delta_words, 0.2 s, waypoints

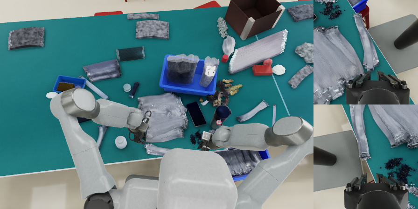R 263 1320 374, -23 97 5, 25 1 97, 28. L -47 1277 409, 21 97 -9, -41 0 -91, 20. Camera 1384, 2 89 45, 100 -2 0

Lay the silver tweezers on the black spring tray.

R right 80 away 10 tipaway 1 open 1 L left 35 up 20 away 5 ccw 6 tipright 3 open 1
